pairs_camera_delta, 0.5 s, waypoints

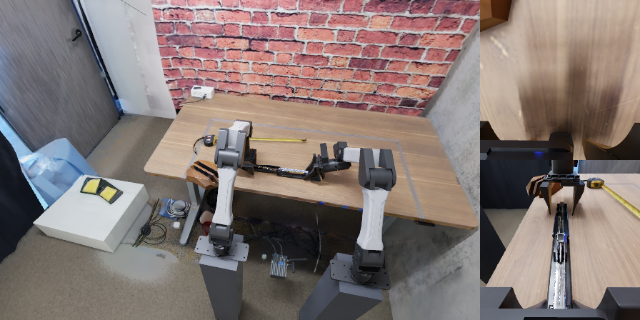R 310 75 1212, -90 18 39, 16 -70 69, 34. L 67 39 1239, 6 71 70, 20 -70 69, 63. Camera 946, 0 -68 -73

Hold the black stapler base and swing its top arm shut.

R: position x=-1 y=-1 z=-2 rotation rx=+0.0 ry=-0.2 rz=+0.3 grip=-34 | L: position x=+0 y=+2 z=+2 rotation rx=-0.5 ry=+0.1 rz=-0.3 grip=-1
